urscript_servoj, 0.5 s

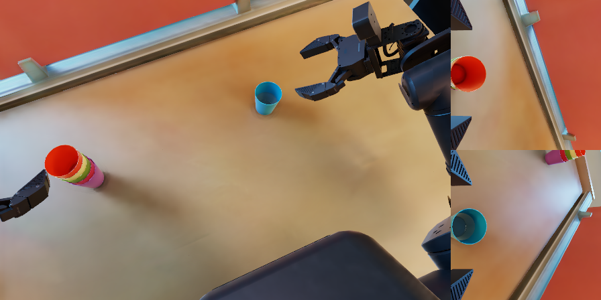R joints 1 -47 -19 -121 -15 53 70, 472 -307 183, 44 63 -64, 82 -58 0, 108. L joints 14 68 44 -131 85 71 -3, 445 309 270, 66 -38 -64, -50 -87 0, 108. Camera 151 22 766, 33 -14 -93, -40 -92 0
servoj([0.0109, -0.8282, -0.3362, -2.1077, -0.2628, 0.9229, 1.2233]) # right
rq_move(0) # right
servoj([0.2365, 1.1825, 0.7611, -2.2790, 1.4909, 1.2330, -0.0598]) # left
rq_move(0) # left

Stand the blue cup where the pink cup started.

halt
